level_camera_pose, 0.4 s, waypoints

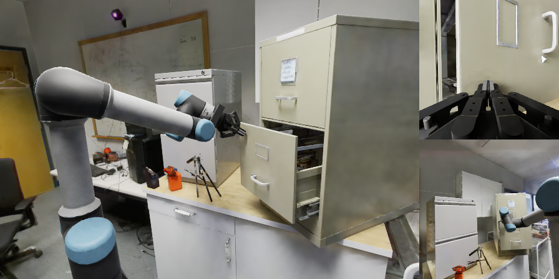R 125 196 913, 84 54 11, -51 83 -21, 1. Camera 594, -1 23 97, 100 5 0
R531549478584554511449583479001

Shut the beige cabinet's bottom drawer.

R538549481584553511449584480000
